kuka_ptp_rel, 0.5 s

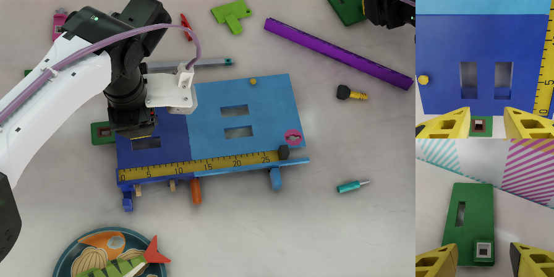R joints -13 145 120 -16 -31 -26, 651 -379 71, 75 34 -57, 43 -90 3, 42. L joints -30 122 110 -71 4 52, 375 73 103, 5 -10 -99, -99 -13 -4, 27. Camera 3 2 859, 40 -5 -91, -3 -100 4

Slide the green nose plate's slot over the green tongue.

R: PTP_REL {A1 0.57, A2 2.81, A3 3.45, A4 -0.24, A5 0.49, A6 0.63}
R: GRIP(42.4)
L: GRIP(26.7)
